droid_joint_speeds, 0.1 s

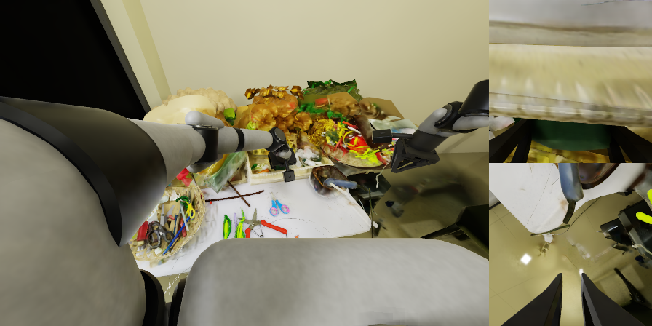R joints -107 66 -116 -87 36 24 -57, 390 -408 214, -1 1 -100, 89 -46 -1, 16. L joints -59 -2 -79 -58 -52 -13 -53, 564 -100 43, 35 -5 -93, -15 98 -11, 61. Torso joints 539. Base. Camera 63 61 574, 69 0 -72, 0 -100 0

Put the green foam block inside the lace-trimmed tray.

[0.00, 0.00, 0.00, 0.00, 0.00, 0.00, 0.00, 0.81, 0.01, 0.00, 0.00, 0.00, 0.00, 0.00, 0.04, 0.20, 0.000, 0.000, 0.000, 0.00]
